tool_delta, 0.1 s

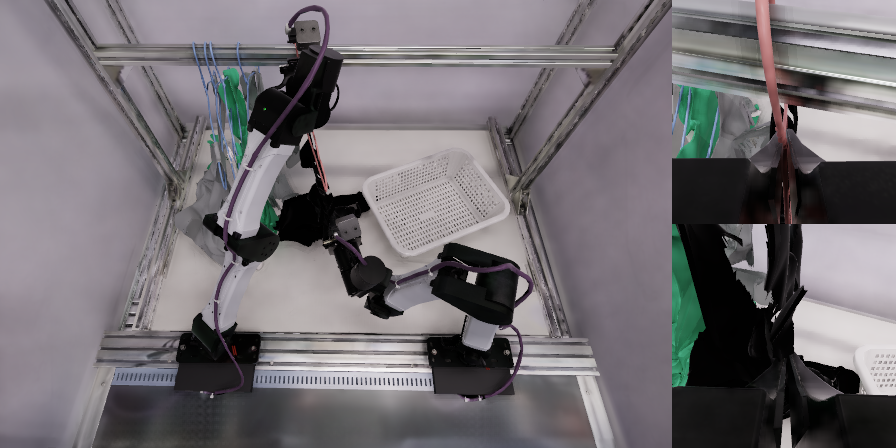R -18 743 448, -32 -19 93, 95 -7 31, 4. L -78 530 630, -19 31 93, 98 4 19, 4. Camera 957, -1 87 50, 100 1 0

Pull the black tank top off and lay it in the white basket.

R521497502501508507496 L500506500498500497496
